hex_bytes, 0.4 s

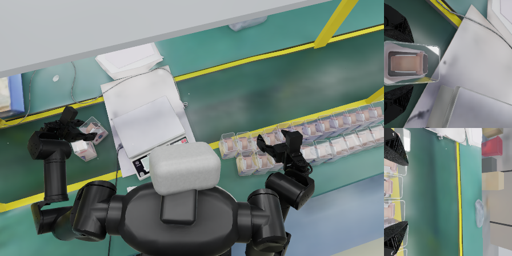R 339 1038 395, -15 56 82, 98 -2 20, 92. L -475 1196 466, 37 82 43, 75 0 -66, 71. Camera 1284, 1 93 37, 100 -1 0

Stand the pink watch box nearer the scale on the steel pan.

80080080080080080000084380379A7EA7FE7FB677
